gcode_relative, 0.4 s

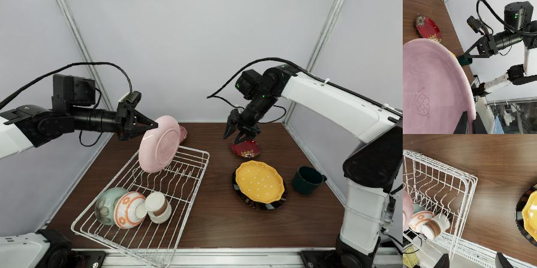R 306 -100 238, -1 47 -88, -3 -88 -47, 43. L 255 143 332, 23 -93 -29, -36 -36 86, 5. Camera -87 6 582, 77 0 -63, 0 -100 0

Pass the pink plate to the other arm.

T1 G91 G1 X0.0 Y0.0 Z0.0 A0.0 B0.0 C0.0 S44.3
T2 G91 G1 X-11.9 Y-36.5 Z-17.3 A14.3 B-7.8 C-5.6 S0.0
